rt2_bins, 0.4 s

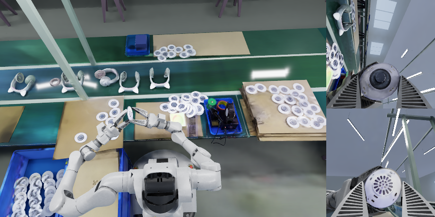R 467 182 297, 6 85 53, 100 -7 1, 82. L 459 206 303, 67 -73 13, 2 19 98, 90. Camera -194 -31 1414, 53 1 -85, -2 -100 -3

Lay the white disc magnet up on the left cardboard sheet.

0 128 128 128 128 128 128 82 128 128 128 128 128 128 57
